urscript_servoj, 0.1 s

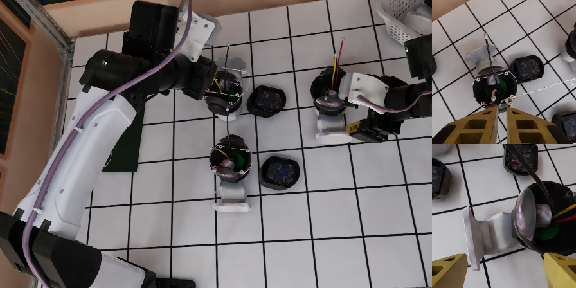R joints 16 97 68 -32 -34 -59, 360 -109 122, 23 65 -73, 97 -18 15, 59. L joints -17 92 92 -54 6 8, 392 164 242, 52 -27 -81, -47 -88 -1, 4. Camera -10 -20 877, 36 22 -91, 8 -98 -20
servoj([0.2783, 1.6985, 1.1920, -0.5645, -0.6019, -1.0236]) # right
rq_move(93) # right
servoj([-0.2948, 1.6109, 1.6069, -0.9422, 0.1044, 0.1475]) # left
rq_move(245) # left

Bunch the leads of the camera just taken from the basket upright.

servoj([0.2241, 1.6672, 1.1297, -0.4008, -0.7537, -0.9615]) # right
rq_move(68) # right
servoj([-0.3657, 1.6861, 1.7128, -0.9674, 0.0383, 0.0575]) # left
rq_move(255) # left
